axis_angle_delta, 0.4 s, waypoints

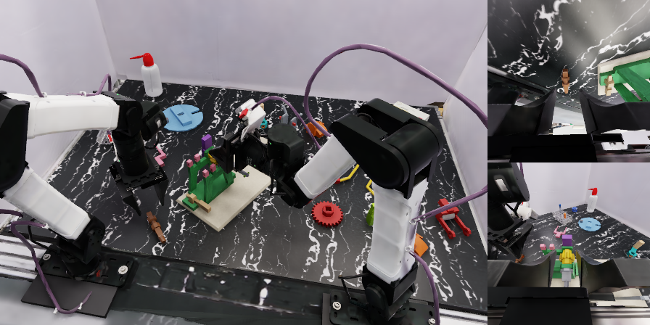R 285 73 147, 50 87 0, 87 -50 0, 44. L 152 218 63, 2 0 -100, 66 -75 1, 50. Camera -351 -97 716, 71 13 -69, 18 -98 0

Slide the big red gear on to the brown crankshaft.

right position: 0.0 0.0 0.0; rotation: -0.70 0.70 -0.13 0.1; gripper: 4.5
left position: -0.5 0.2 -0.4; rotation: 0.29 0.96 -0.02 1.1
